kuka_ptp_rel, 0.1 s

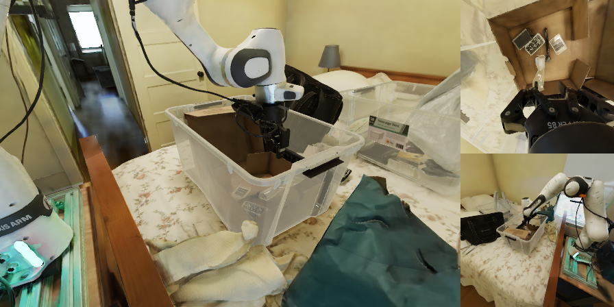R joints 1 32 -6 -107 -6 141 10, 659 -72 183, 7 -12 -99, 17 98 -11, 56. Camera 225 -540 542, 43 75 -50, 86 -51 -3

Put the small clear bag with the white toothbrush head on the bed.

PTP_REL {A1 -0.69, A2 2.16, A3 0.24, A4 0.57, A5 0.25, A6 1.59, A7 -0.85}
GRIP(56.4)
